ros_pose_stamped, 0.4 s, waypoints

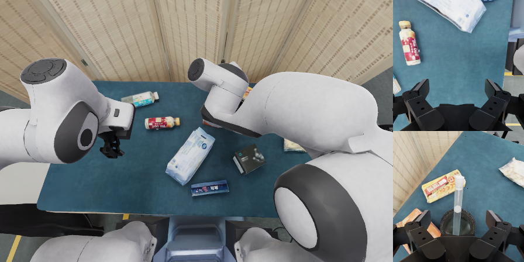R 599 -162 186, 28 -54 -79, -87 -49 2, 85. L 328 244 310, 0 -1 -100, -100 0 0, 85. Camera 135 -14 865, 39 3 -92, 5 -100 -2
right_pose: {position: {x: 0.5991, y: -0.1617, z: 0.1865}, orientation: {x: 0.817, y: -0.478, z: 0.273, w: 0.170}}
right_gripper: {position: 0.0850}
left_pose: {position: {x: 0.3285, y: 0.2443, z: 0.3098}, orientation: {x: 0.707, y: -0.708, z: 0.002, w: 0.004}}
left_gripper: {position: 0.0849}

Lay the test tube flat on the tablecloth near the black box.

right_pose: {position: {x: 0.6029, y: -0.1624, z: 0.1840}, orientation: {x: 0.812, y: -0.484, z: 0.280, w: 0.167}}
